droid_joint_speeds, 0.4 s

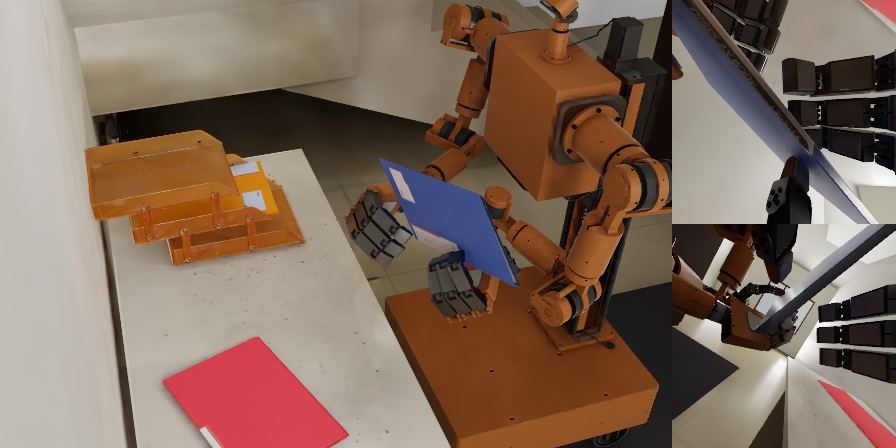R joints 109 -98 -121 -68 -5 -27 77, 394 127 193, -56 80 -20, -79 -44 43, 71, tips -133 -43 139, -172 -126 132, -149 -154 131, -125 -180 117. L joints -95 -97 -24 91 92 -123 -47, 355 279 232, 31 -28 91, 95 18 -27, 0, tips -138 70 117, -120 91 113, -78 96 95, -46 109 80. Torso joints 473. Base. Head 0 42. Camera 1034 1539 1374, -23 -76 -61, -96 30 0

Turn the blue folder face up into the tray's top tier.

[0.00, -0.02, 0.00, 0.00, 0.00, 0.02, -0.01, 0.40, 0.000, 0.000, 0.000, 0.000, 0.000, 0.000, 0.000, 0.000, 0.000, 0.000, 0.000, 0.000, 0.00, 0.00, 0.00, 0.00, 0.00, 0.00, 0.00, 1.00, 0.000, 0.000, 0.000, 0.000, 0.000, 0.000, 0.000, 0.000, 0.000, 0.000, 0.000, 0.000, 0.000, 0.000, 0.000, 0.000, 0.00, 0.00]
